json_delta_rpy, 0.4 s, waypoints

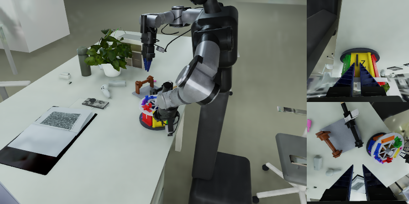R 364 -60 233, -4 13 -99, -63 76 13, 30. L 192 198 67, 23 -45 -86, 89 46 0, 18. Camera -52 1177 834, 25 -80 -54, -96 -29 0

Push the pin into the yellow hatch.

{"right": {"position": {"x": -2.0, "y": -52.0, "z": -24.0}, "rotation": {"roll": -4.8, "pitch": -12.5, "yaw": 26.3}, "grip": 0.31}, "left": {"position": {"x": -7.0, "y": 13.8, "z": 27.1}, "rotation": {"roll": 0.1, "pitch": 0.0, "yaw": -0.1}, "grip": 0.19}}
